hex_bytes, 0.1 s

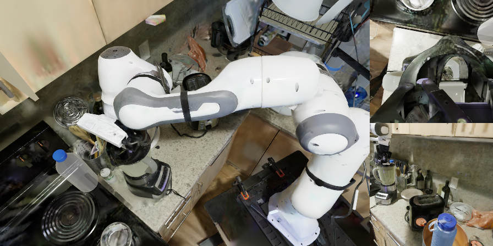R -206 681 343, -14 96 -25, -89 0 46, 54. Camera 1032, 0 84 55, 100 0 0

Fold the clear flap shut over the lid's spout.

78A8017868007C37FC655
